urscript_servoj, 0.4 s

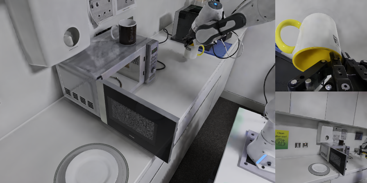R joints -36 6 5 -123 -9 158 16, 571 -350 134, 37 -30 -88, 64 77 0, 9. Camera 230 820 745, 39 -66 -65, -85 -52 2
servoj([-0.6275, 0.1046, 0.0833, -2.1493, -0.1552, 2.7540, 0.2720])
rq_move(230)

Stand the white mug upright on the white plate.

servoj([-0.5810, -0.0761, 0.1234, -2.2578, -0.0631, 2.6741, 0.1594])
rq_move(255)
